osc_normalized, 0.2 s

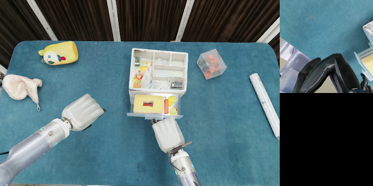R 369 -96 140, 10 36 -93, 86 44 26, 39, tips -26 96 113, -44 129 133, -38 81 81, -50 80 67, -57 81 48. L 386 141 223, -17 -18 -97, 74 -68 -1, 27, tips 14 94 114, 35 119 141, 32 78 86, 43 79 71, 57 78 60. Camera 244 -17 863, 36 0 -93, 2 -100 0

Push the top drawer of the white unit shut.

[0.109, -0.015, 0.003, -0.004, -0.002, -0.001, 0.20, 0.000, 0.000, 0.000, 0.000, 0.000, 0.000, 0.000, 0.000, 0.000, 0.000, 0.000, 0.000, 0.000, 0.000, 0.000, 0.000, 0.000, 0.000, 0.000, 0.000, 0.000, 0.31, 0.000, 0.000, 0.000, 0.000, 0.000, 0.000, 0.000, 0.000, 0.000, 0.000, 0.000, 0.000, 0.000, 0.000, 0.000]
